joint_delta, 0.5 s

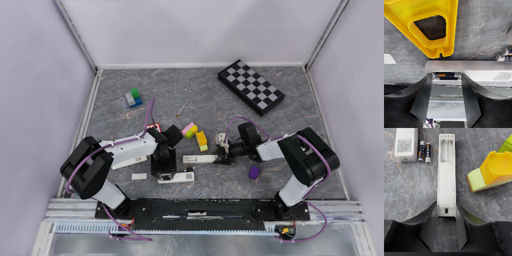R joints 27 97 27 20 -54 -43, 213 -59 24, -2 90 -44, 100 2 0, 29. L joints -42 88 46 -48 0 -47, 135 144 31, -2 -1 -100, 8 -100 0, 47. Camera -161 7 953, 49 3 -87, 1 -100 -3

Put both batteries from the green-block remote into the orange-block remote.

R501497500489502502489 L500496497501497502487
